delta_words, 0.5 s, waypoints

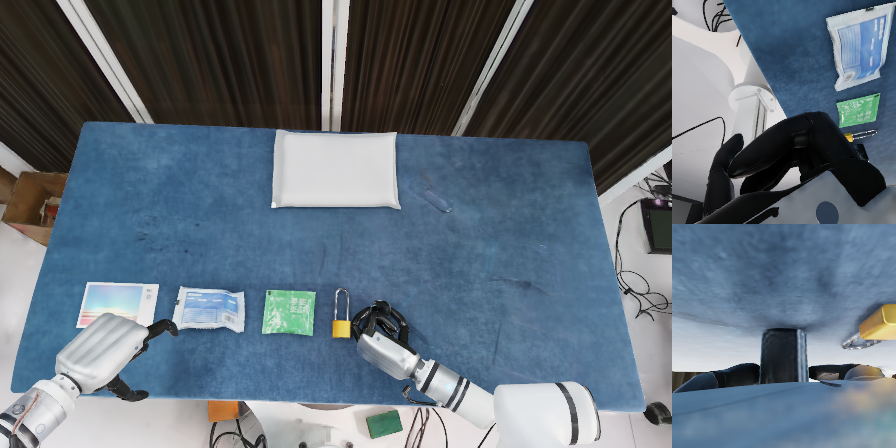R 109 848 174, 4 62 78, -100 1 5, 36, tips -17 93 120, -31 124 141, -33 83 89, -45 83 72, -61 80 64. L -258 726 64, 47 87 -17, 35 -1 94, 87, tips 4 77 137, 15 150 145, 23 84 90, 37 81 75, 53 79 68. Camera 885, 3 92 38, 100 -3 0

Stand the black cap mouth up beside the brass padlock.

R up 2 away 1 tipaway 0 open 28t498495506i500510502 L right 0 tipaway 0 open 6t500500500i500500500
